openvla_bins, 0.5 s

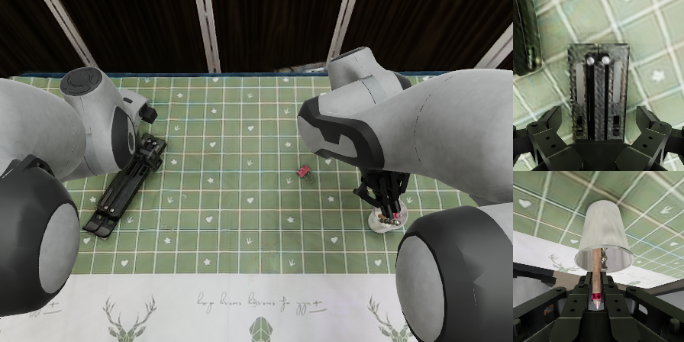R 276 77 781, 36 85 38, 87 -46 19, 9. L -289 -25 928, 0 38 93, 90 40 -17, 85. Camera 871, -1 -38 -93

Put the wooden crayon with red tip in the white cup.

128 129 128 128 128 128 0 128 128 128 128 128 128 255
